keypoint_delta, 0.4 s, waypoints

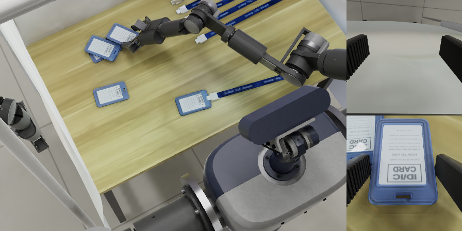R -153 1480 872, -63 71 30, 45 2 89, 67. L -380 1293 468, -10 97 23, -51 -25 82, 74. Camera 1518, 0 93 37, 100 0 0

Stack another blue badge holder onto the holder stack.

R439504477506502499486498486 L503500500499500500499500500
